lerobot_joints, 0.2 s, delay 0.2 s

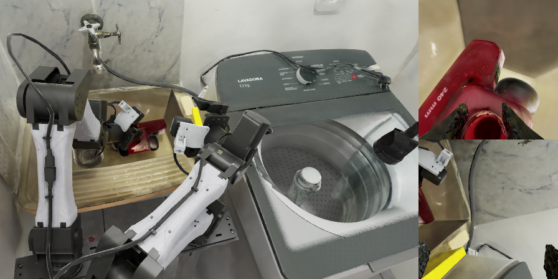R joints -53 27 22 -28 -67 -99, 217 -173 732, 93 29 -21, 30 -31 90, 93. L joints -14 128 48 38 34 32, 404 -59 486, 45 -70 -55, -86 -50 -7, 29. Camera -250 1 1253, 57 -29 -77, -29 -95 14
{"right_j1.pos": -52.6, "right_j2.pos": 26.9, "right_j3.pos": 22.1, "right_j4.pos": -28.4, "right_j5.pos": -66.8, "right_j6.pos": -98.6, "right_grip.pos": 98, "left_j1.pos": -14.4, "left_j2.pos": 127.9, "left_j3.pos": 48.2, "left_j4.pos": 37.6, "left_j5.pos": 33.6, "left_j6.pos": 32.0, "left_grip.pos": 31}

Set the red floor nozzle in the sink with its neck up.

{"right_j1.pos": -52.6, "right_j2.pos": 26.9, "right_j3.pos": 22.1, "right_j4.pos": -28.3, "right_j5.pos": -66.8, "right_j6.pos": -98.6, "right_grip.pos": 99, "left_j1.pos": -15.0, "left_j2.pos": 130.6, "left_j3.pos": 49.9, "left_j4.pos": 36.3, "left_j5.pos": 29.2, "left_j6.pos": 34.7, "left_grip.pos": 0}
